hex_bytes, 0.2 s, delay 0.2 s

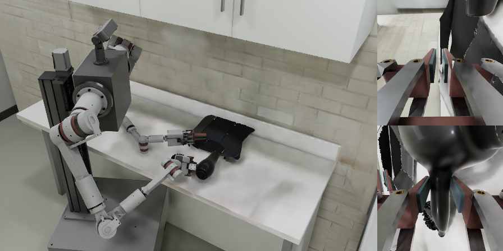R 24 1254 1466, 38 64 66, -15 75 -64, 32. L 77 1192 1641, 100 -1 7, 1 100 2, 9. Camera 1290, 0 56 83, 100 0 0

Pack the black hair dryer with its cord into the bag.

8017EC840800800800FFF800800800800800800FA5
